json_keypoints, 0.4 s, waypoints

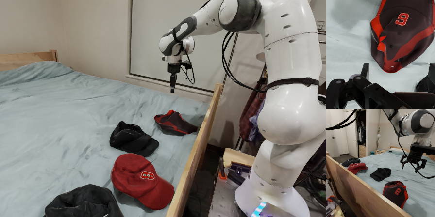R 515 -428 239, -7 -2 -100, -32 95 1, 88. Camera 163 505 573, 36 -83 -42, -89 -44 10
{"arm": {"points": [523.2, -425.7, 358.7, 531.7, -478.7, 238.6, 497.6, -376.7, 239.4]}}

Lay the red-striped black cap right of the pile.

{"arm": {"points": [525.6, -425.4, 359.5, 534.7, -479.2, 239.8, 500.4, -376.8, 239.9]}}
